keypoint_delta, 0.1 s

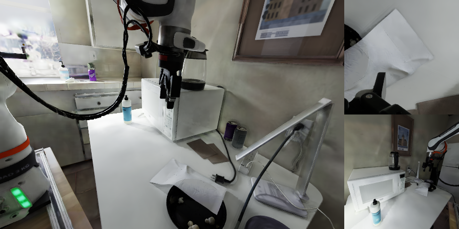R -12 137 445, -7 100 6, -30 -8 95, 88. Camera 460, 2 37 93, 100 -6 0

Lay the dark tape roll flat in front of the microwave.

R554529453497498493512504498
